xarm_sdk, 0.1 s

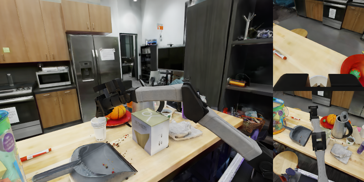R 629 296 138, 83 39 -40, 43 -90 0, 5. Camera 5 548 449, 74 -62 -27, -65 -76 -4
arm.set_servo_cartesian([628.9, 296.0, 138.1, 179.8, -66.7, 25.4])
arm.set_gripper_position(54)

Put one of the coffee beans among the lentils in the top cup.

arm.set_servo_cartesian([629.4, 294.2, 127.2, 180.2, -66.1, 24.6])
arm.set_gripper_position(0)
